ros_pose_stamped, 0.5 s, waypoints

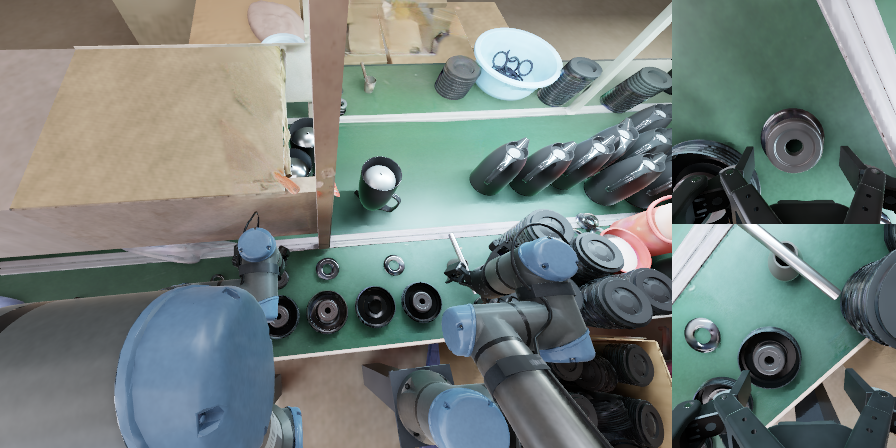R 251 -391 169, 0 1 -100, -71 -71 0, 87. L 371 117 35, 1 0 -100, 87 -50 0, 81. Camera 162 -2 896, 40 -9 -91, -10 -99 5
right_pose: {position: {x: 0.2510, y: -0.3907, z: 0.1691}, orientation: {x: -0.924, y: 0.383, z: 0.003, w: 0.002}}
right_gripper: {position: 0.0873}
left_pose: {position: {x: 0.3715, y: 0.1172, z: 0.0350}, orientation: {x: 0.866, y: 0.500, z: 0.004, w: 0.001}}
left_gripper: {position: 0.0813}

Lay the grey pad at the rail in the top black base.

right_pose: {position: {x: 0.2509, y: -0.3908, z: 0.1690}, orientation: {x: -0.924, y: 0.383, z: 0.003, w: 0.002}}
right_gripper: {position: 0.0872}
left_pose: {position: {x: 0.3705, y: 0.1173, z: 0.0185}, orientation: {x: 0.866, y: 0.500, z: 0.003, w: 0.000}}
left_gripper: {position: 0.0817}
